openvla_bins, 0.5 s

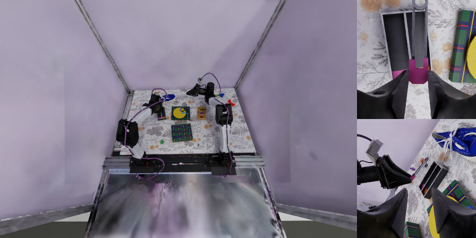R 83 -229 1026, -96 -24 15, 16 -4 99, 34. L -159 -77 1030, 10 -17 98, 98 -15 -12, 24. Camera 958, -2 -50 -86

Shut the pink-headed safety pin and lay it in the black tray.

128 128 128 128 128 128 103 121 136 131 124 106 128 0
